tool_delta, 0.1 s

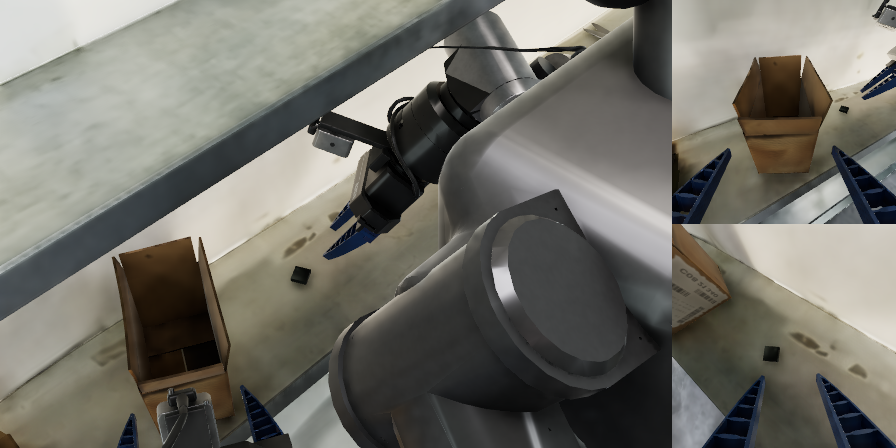R 1 744 597, -59 80 -9, 14 21 97, 51. L -136 688 341, -27 27 92, 96 0 28, 100. Camera 788, 0 77 64, 100 0 0

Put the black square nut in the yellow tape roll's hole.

R507480517493499493499 L500500500500500500501
